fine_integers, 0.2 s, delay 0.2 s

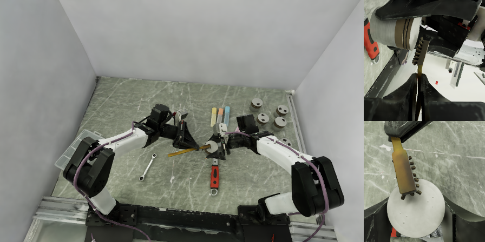R 244 -90 111, -2 94 -35, 100 3 2, 56. L 233 -33 168, -12 -95 -30, 5 -31 95, 6. Camera -109 26 901, 53 0 -85, -1 -100 0
24401,-8956,11051,-14358,-14927,-10164,5550,23287,-3266,16849,18760,-394,-1437,621

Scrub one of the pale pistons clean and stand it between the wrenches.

24302,-9024,10860,-14458,-14918,-10094,1443,23563,-1645,17126,18458,104,-1909,0
